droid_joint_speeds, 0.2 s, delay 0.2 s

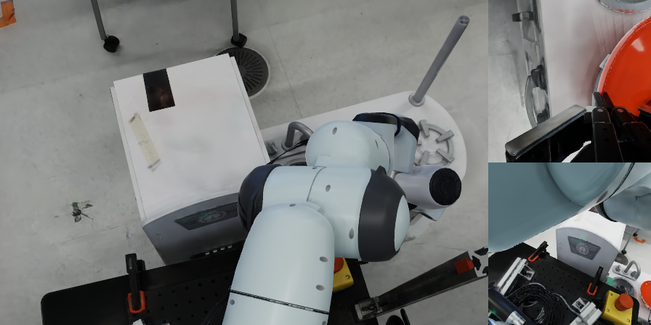R joints -24 81 -23 -80 91 149 -22, 476 -437 -320, 35 3 -94, 94 4 35, 3. Camera 101 -22 910, 38 -7 -92, -19 -98 0

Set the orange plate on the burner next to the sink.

[0.00, -0.01, 0.00, 0.00, -0.01, -0.01, 0.00, 1.00]
